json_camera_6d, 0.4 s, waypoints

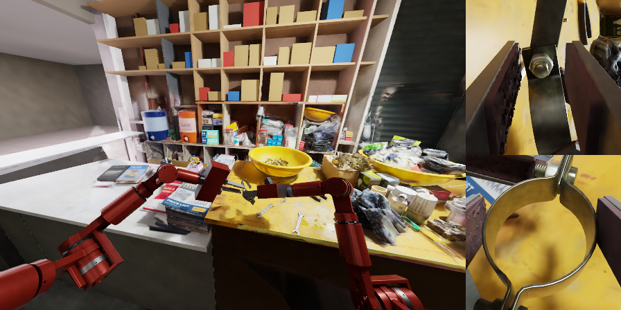R 70 159 611, -70 24 67, 71 17 68, 50. L 29 144 640, 85 29 45, 46 -82 -34, 21. Base. Camera 458, 0 -94 -35
{"right": {"position": [0.070, 0.159, 0.611], "rotation": [-0.047, -0.955, 0.292, 0.709, 0.174, 0.683], "gripper": 0.050}, "left": {"position": [0.029, 0.144, 0.640], "rotation": [-0.269, -0.491, 0.829, 0.461, -0.821, -0.337], "gripper": 0.021}, "base": [0.000, 0.000, 0.000]}

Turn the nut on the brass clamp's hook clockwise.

{"right": {"position": [0.070, 0.159, 0.612], "rotation": [-0.051, -0.956, 0.289, 0.708, 0.170, 0.685], "gripper": 0.009}, "left": {"position": [0.027, 0.149, 0.640], "rotation": [-0.486, 0.086, 0.870, 0.218, -0.952, 0.215], "gripper": 0.019}, "base": [0.000, 0.000, 0.000]}
